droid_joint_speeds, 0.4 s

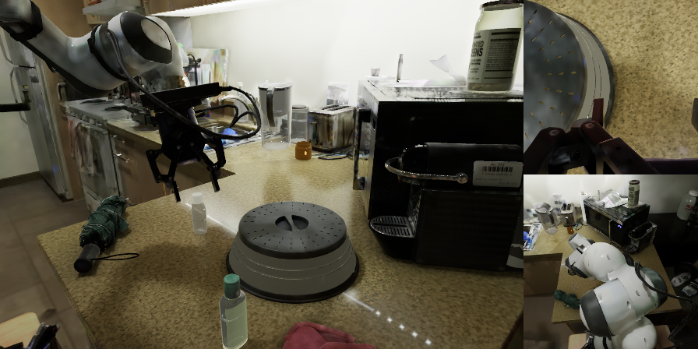R joints 3 -11 16 -137 -26 108 -37, 407 27 157, -10 -53 -84, -94 34 -10, 68. Camera 101 -495 409, 62 70 -34, 74 -67 -2

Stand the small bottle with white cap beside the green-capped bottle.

[0.02, 0.14, -0.02, 0.19, 0.26, 0.13, 0.02, 0.23]
